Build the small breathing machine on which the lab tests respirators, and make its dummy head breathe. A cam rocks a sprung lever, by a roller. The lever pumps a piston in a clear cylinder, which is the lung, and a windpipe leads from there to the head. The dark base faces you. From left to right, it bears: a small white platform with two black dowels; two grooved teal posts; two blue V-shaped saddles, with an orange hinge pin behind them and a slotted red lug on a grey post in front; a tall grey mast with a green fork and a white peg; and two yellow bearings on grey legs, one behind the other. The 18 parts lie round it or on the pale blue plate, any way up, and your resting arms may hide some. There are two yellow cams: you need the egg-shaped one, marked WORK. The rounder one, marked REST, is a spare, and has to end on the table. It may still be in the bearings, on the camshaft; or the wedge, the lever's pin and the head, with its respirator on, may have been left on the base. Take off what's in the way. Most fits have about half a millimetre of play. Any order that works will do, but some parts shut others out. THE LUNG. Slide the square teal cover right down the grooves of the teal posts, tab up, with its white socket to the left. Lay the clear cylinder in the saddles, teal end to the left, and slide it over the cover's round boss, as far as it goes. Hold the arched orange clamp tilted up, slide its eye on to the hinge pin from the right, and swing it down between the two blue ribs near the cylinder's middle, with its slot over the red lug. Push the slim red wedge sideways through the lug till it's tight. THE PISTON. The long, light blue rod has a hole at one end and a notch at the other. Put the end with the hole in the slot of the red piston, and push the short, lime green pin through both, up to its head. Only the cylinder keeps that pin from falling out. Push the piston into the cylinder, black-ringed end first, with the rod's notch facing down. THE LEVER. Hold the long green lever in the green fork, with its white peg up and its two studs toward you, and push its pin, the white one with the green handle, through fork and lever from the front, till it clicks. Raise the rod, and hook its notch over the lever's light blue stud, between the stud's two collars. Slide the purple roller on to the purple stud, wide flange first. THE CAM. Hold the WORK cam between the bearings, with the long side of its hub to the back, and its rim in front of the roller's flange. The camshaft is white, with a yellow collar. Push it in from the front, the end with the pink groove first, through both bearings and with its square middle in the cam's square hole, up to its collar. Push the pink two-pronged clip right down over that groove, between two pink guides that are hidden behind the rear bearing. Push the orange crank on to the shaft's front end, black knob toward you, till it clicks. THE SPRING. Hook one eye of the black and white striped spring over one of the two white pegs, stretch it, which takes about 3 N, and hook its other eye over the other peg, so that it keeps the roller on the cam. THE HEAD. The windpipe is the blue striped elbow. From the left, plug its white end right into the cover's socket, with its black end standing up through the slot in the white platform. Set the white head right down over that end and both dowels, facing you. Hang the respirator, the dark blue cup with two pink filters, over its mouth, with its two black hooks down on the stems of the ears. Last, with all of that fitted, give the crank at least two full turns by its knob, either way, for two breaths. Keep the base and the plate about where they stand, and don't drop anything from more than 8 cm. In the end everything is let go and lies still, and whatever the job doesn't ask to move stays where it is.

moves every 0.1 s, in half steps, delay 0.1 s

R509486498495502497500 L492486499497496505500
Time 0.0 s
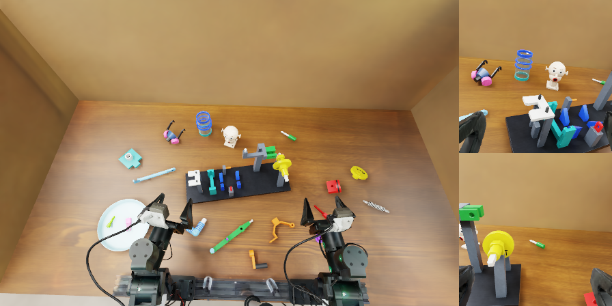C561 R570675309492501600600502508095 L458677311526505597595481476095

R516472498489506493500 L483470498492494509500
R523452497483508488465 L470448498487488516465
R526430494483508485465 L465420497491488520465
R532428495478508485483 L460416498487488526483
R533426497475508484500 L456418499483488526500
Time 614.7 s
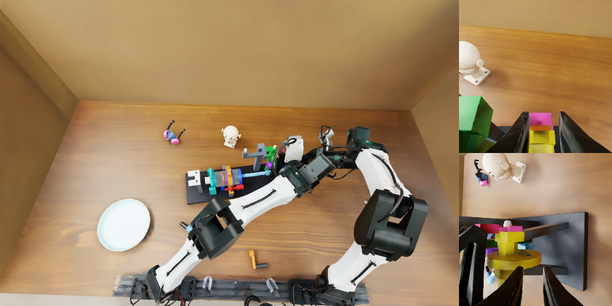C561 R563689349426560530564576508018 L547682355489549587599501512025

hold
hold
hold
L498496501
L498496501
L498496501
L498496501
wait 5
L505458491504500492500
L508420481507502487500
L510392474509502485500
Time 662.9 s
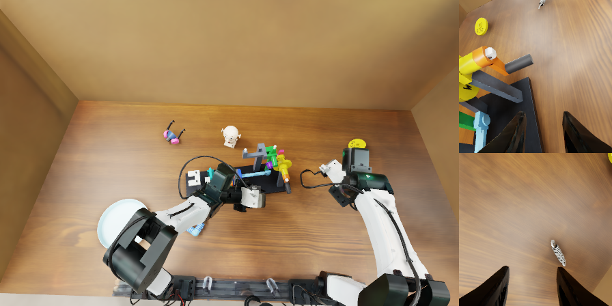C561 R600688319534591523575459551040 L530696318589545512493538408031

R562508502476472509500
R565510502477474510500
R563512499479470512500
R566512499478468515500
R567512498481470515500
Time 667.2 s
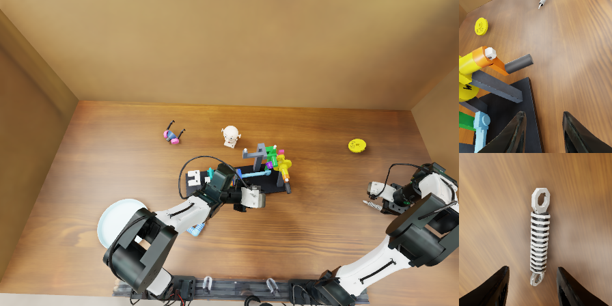C561 R642718313498600499545502589040 L530696318589545512493538408031

R498518507
R498518507
R498518504
R499518506
R499514506
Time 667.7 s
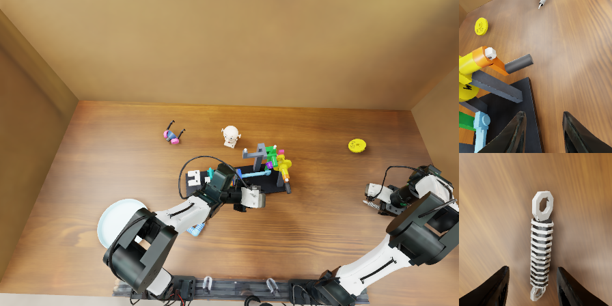C561 R642721314498600499545502589040 L530696318589545512493538408031

R502508503499500496500
R507502505502500496500
R507498505502500496488
R504498505502500496488
R502498506502500496493
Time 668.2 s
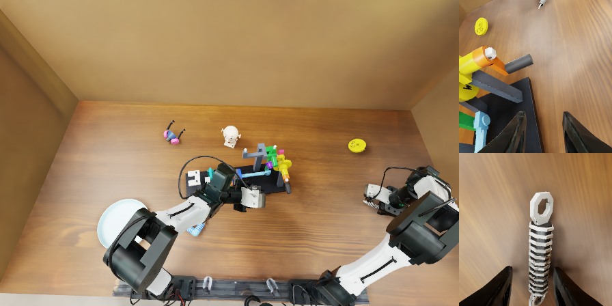C561 R642722314498600499545501589029 L530696318589545512493538408031

R501496504
R504494505
R502494503
R502494503500500497493
R501494502500500497493
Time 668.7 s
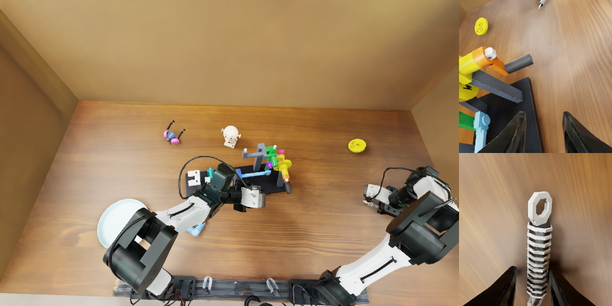C561 R642723314499600500545501589025 L530696318589545512493538408031

R501494502
R503494500
R503494500
R501494502
R501494502500500497484
R501494502500500497484
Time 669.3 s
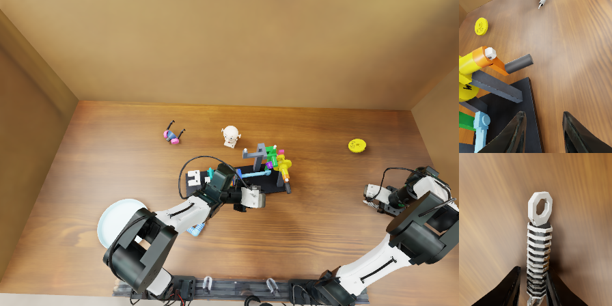C561 R643723314499600500545501589019 L530696318589545512493538408031

R501494502500500500492
R501494502502500499492
R501494504502500499493
R500494503
hold
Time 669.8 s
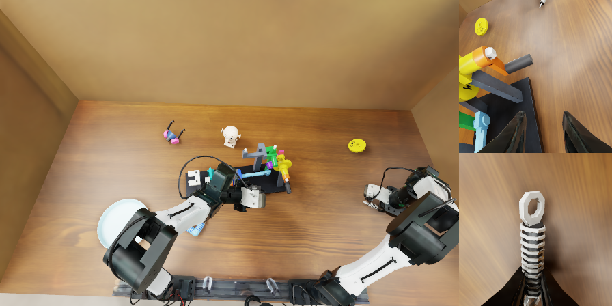C561 R643722314500600500545500589014 L530696318589545512493538408031

hold
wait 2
R505470506503500498490 L501488504506498501500
R512442511505500493490 L502476509513496500500
R521416519511500488490 L501464514520494499500
R524424524513500487490 L501462514520494499500
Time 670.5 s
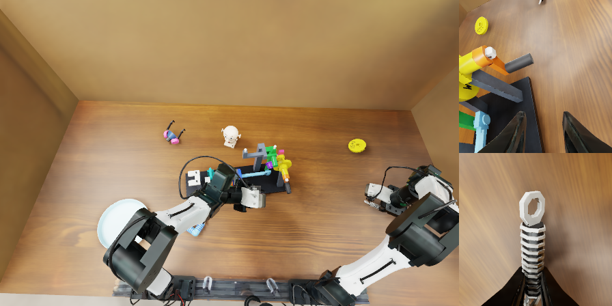C561 R643718314500600501545499589014 L530696318588545513494539408031

R504430530508496488490 L502460522527492499500
R481438538503494490490 L506464526531488501500
R475442540503492490490 L503468526530488502500
R472434542506492488490 L500470526531486504500
R470430536506494485490 L497470528532484505500
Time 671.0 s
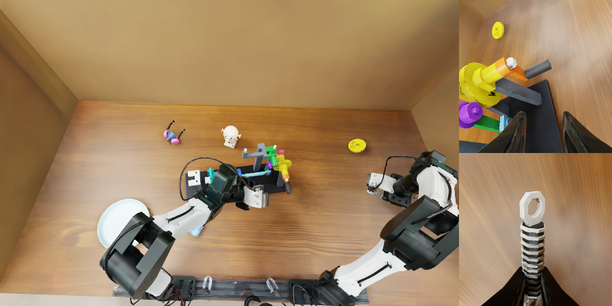C561 R639704321507600505540493592014 L531691322587543524498552415031

R464426539506492485490 L495470529534482504500
R481446528506496488490 L495478522525486503500
R479448525507496489490 L492478522524486504500
R470448524507496489490 L492476522527484504500
R455436530507492487490 L493470526531482504500
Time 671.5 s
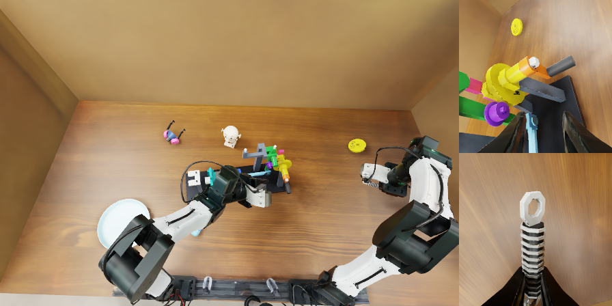C561 R631694326513599508533488593014 L532688326584539537503565424031

R449430535512490486490 L490468526531480504500
R451430534512492486490 L488468527531478504500
R450434530510492487490 L486468527531476504500
R448438528513492487490 L484476528529476505500
R447438529513492487490 L483486526528474506500
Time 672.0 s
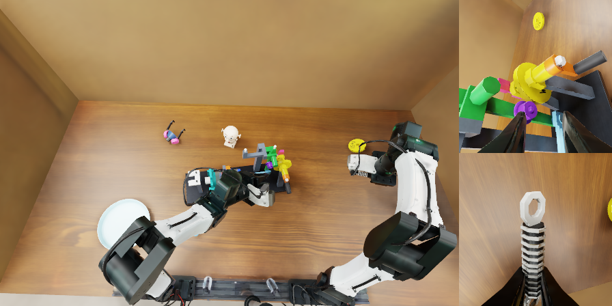C561 R617682332519597516523480595014 L532684330579532552509578438031

R446438528513492487490 L483494526526474507500
R443442528514492489490 L481498525525474509500
R443444528516492488490 L478502527523472510500
R441442526515492490490 L477504526520472509500
R440442524515492490490 L475500523522472508500
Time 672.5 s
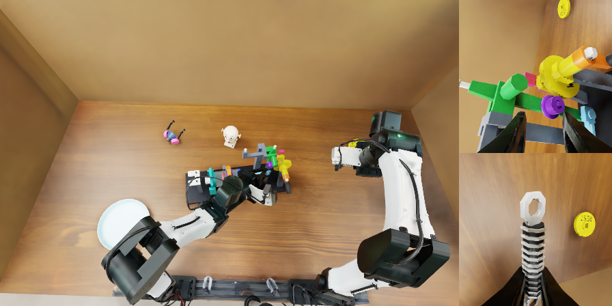C561 R603671337524593527512470595014 L531680334572522566516587454031

R440444524518492491490 L472496520521472507500
R437446524518492491490 L471496518521470507500
R437446527519492492490 L472496517519472505500
R437446530521492494490 L473498514517474505500
R438448531522494495490 L473500511515474503500
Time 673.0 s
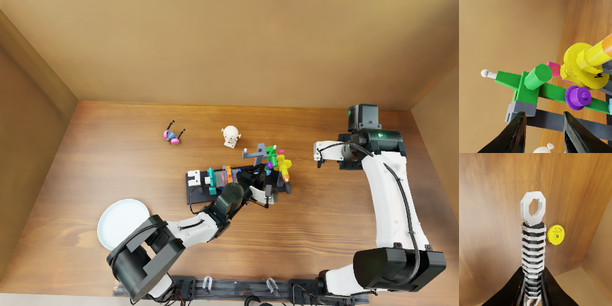C561 R589663341524590537502461592014 L529677336563512577521592468031

R463460524518498496490 L479504509510480503500
R460460524518498496490 L478508507507482505500
R450458524519496498490 L478508507507482505500
R433452528522492498490 L477504506510482503500
R428460529520492499490 L481508505505486503500
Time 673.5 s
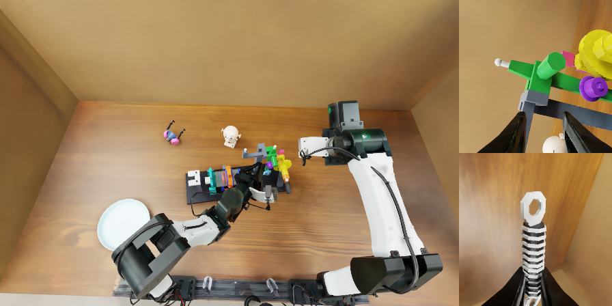C561 R574657345522585548494452587014 L526675337555504583525594479031

R428472532517494499490 L485512504501490504500
R426482536513494500490 L490508503500492503500
R425484534514494502490 L491508502500494503500
R422488534514494502490 L491508502500494503500
R421490529513494500490 L491508502500494503500
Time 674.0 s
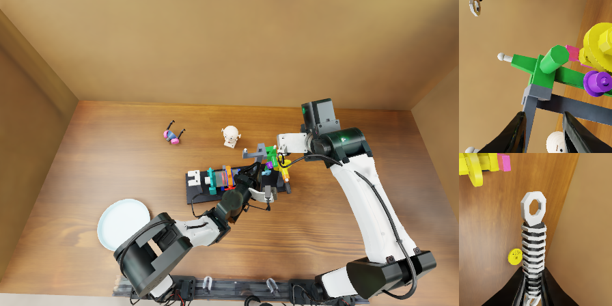C561 R557651348516579559487443581014 L525676337553504585525595480031

R420488525514494502490 L494506502
R420488525515494503490 L496502501
R419490521514494504490
R419496508514494504490
R421500497513494507490
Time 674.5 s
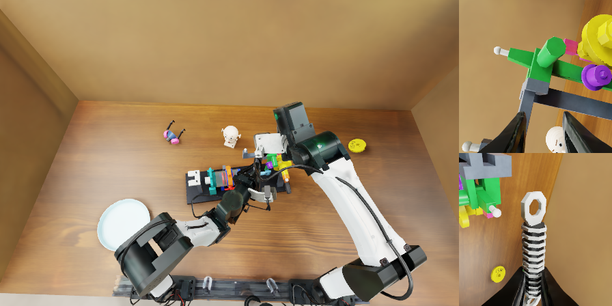C561 R539647349508573568482434573014 L524677337551505586524595481031

R440506492509496505490
R450514486508498504490
R455506485511498504490
R467504488508500504490
R488518497
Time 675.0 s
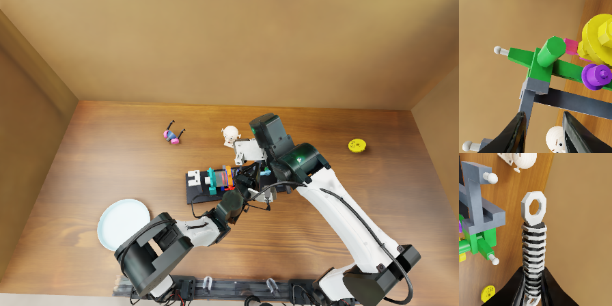C561 R526648346500568573480428567014 L524677337551505586524595481031

R502530506
R505532506
R505530509
R506524511498504497490
R506524511496504495490
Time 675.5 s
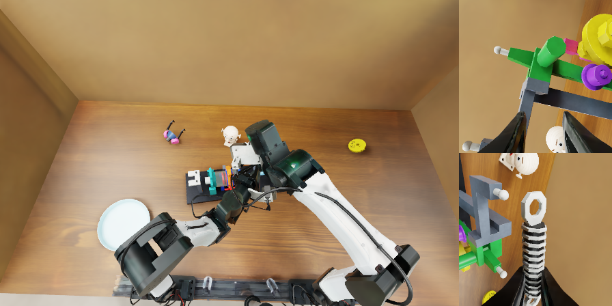C561 R525652345500567574481427566014 L524677337551505586524595481031

R507526512496504495490
R507532515496504495490
R507536515495504494490
R508538517493504495490
R508534517495504494490
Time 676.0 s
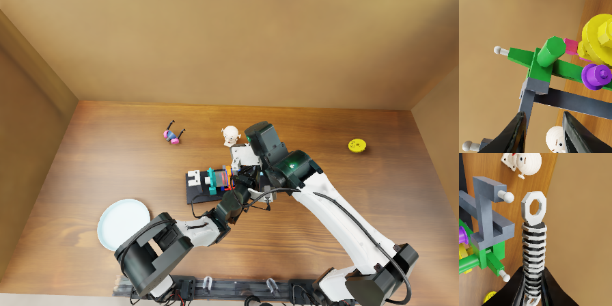C561 R525654345500568573481428567014 L524677337551505586524595481031

R505532516495502494490
R505530516495502494490
R505528516495502494490
R505528516495502494490
R505528516495502494490
R506526513495502494490
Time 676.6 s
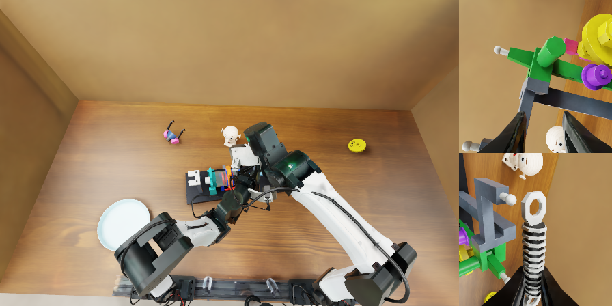C561 R524655346500568573481428567014 L524677337551505586524595481031

R506516508
R505506503
R504502502
hold
hold
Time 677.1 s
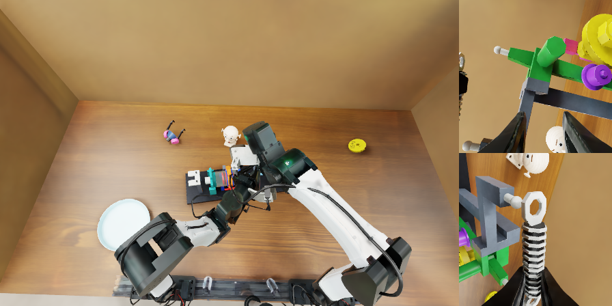C561 R525658347502570572479430568014 L524677337551505586524595481031

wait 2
R503500500
R506498501503500500490
R506498501
R506496498
R506488498
R506486498505498503490
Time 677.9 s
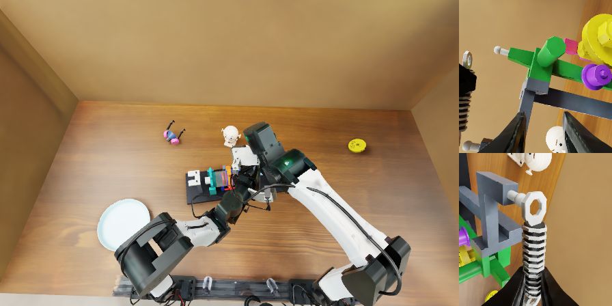C561 R526659348503570572479430569014 L524677337551505586524595481031

R503492498
R502496496501498502490
R501494494
R499500496498500501490
R500502497
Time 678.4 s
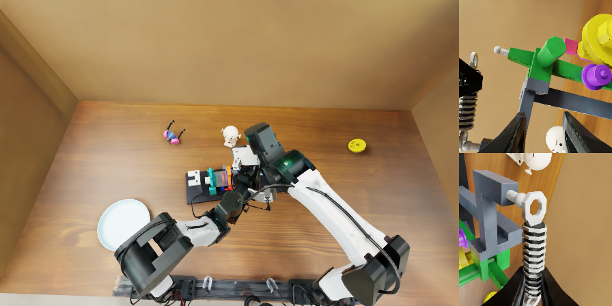C561 R526660349503569572479430568014 L524677337551505586524595481031

hold
R500502497
R500502497
R499502496
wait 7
R499502496
R498504497
R498504497
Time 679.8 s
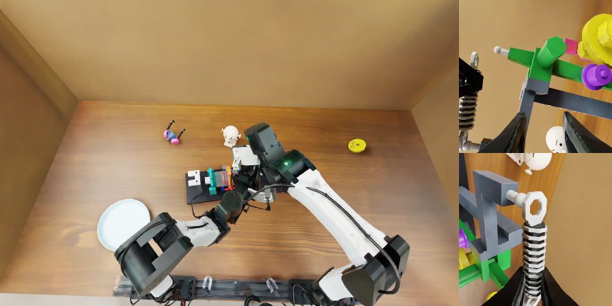C561 R526660349503569572480430568014 L524677337551505586524595481031

R498504497
R498504497
R498504497
R498504497
R499504498
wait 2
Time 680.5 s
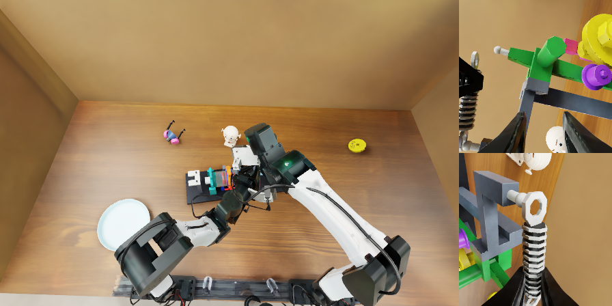C561 R526661348503569572481429568014 L524677337551505586524595481031

hold
R500502497
R500502497
R500502497
R499502496
R498502494
R498502494
R496502495
R498502497
R498502497
R498502497
R498502497
hold
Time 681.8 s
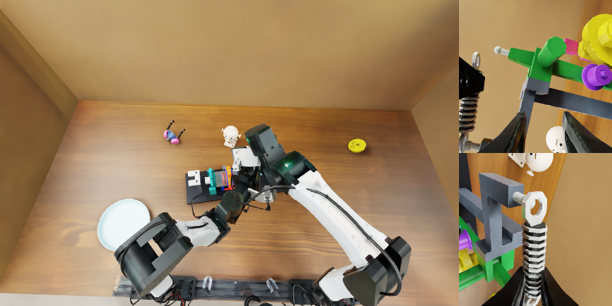C561 R526662347503570572480430569014 L524677337551505586524595481031

R501494502
R501494502
R501494502
R501494502
R501494502
R501494502
R500494503
R500494503
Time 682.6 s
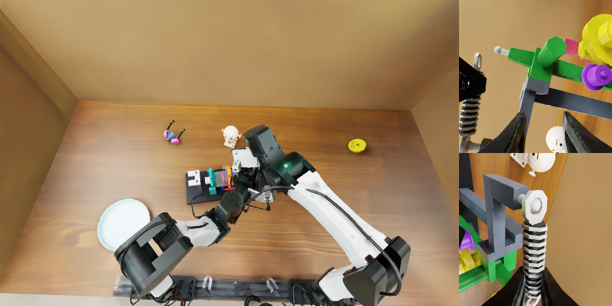C561 R526661347503570572480430569014 L524677337551505586524595481031

R500494503
R500498503
R500500503
R501504502
R501506502
R500508500
R500512500
R500514500
R503516500
R500514500
R500512500
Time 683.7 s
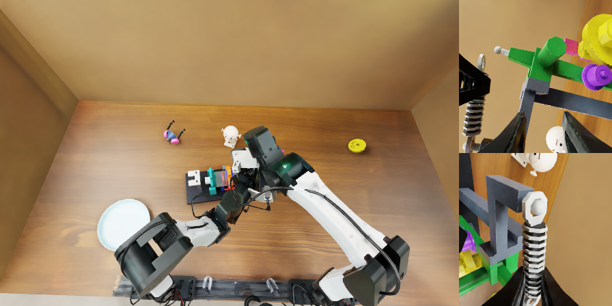C561 R526663347504570572479430569014 L524677337551505586524595481031

R498508501
R498508501
R498506501
R498506501
hold
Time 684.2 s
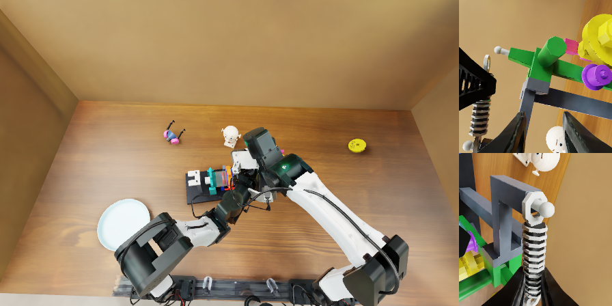C561 R526664347504570572479430569014 L524677337551505586524595481031

hold
hold
hold
hold
R503500498
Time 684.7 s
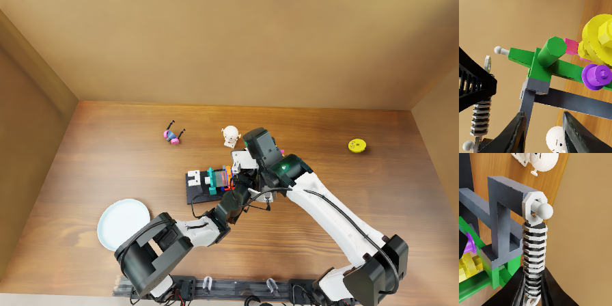C561 R526664348504569572480430568014 L524677337551505586524595481031

R506500498
R509500498
R513498500
R513498500
R516498500
R517498502
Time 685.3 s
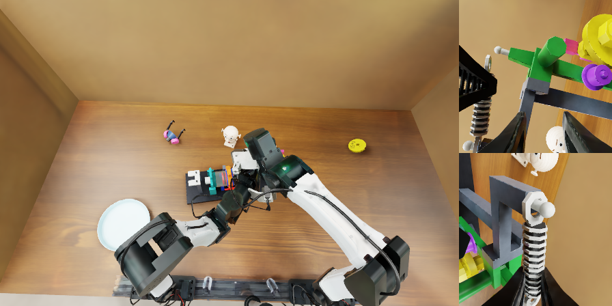C561 R526664347503569572480429568014 L524677337551505586524595481031

R520496502
R524494501
R527494502
R528492503
R528492503
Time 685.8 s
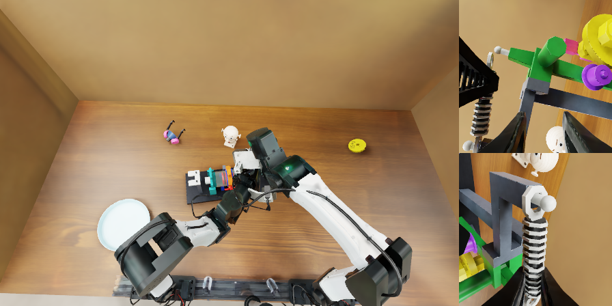C561 R527664347502569572481430568014 L524677337551505586524595481031

R525494503
R524494501
R521494501
R521494501
R521492501
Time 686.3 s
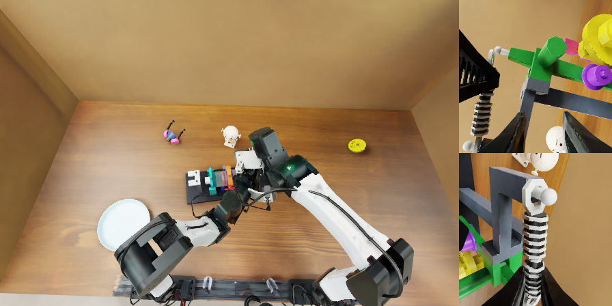C561 R528664348501569572480430568014 L524677337551505586524595481031

R521492501
R518494501
R513494500
R510496500
R506496501
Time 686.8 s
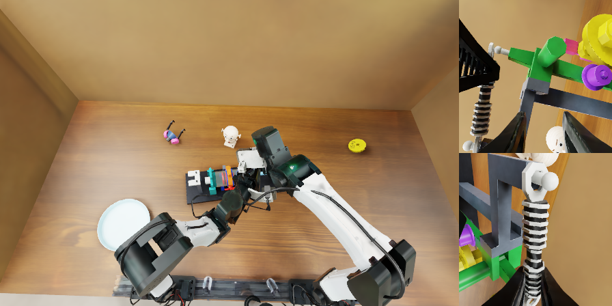C561 R530664348502569572480430568014 L524677337551505586524595481031

R506496501
R503496500
R503496500
R501496502
R501496502
R501496502
R501496502
R501496502
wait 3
R500500500500500503490
R500500500499500506490
R500504500499500508490
R499506498499500511490
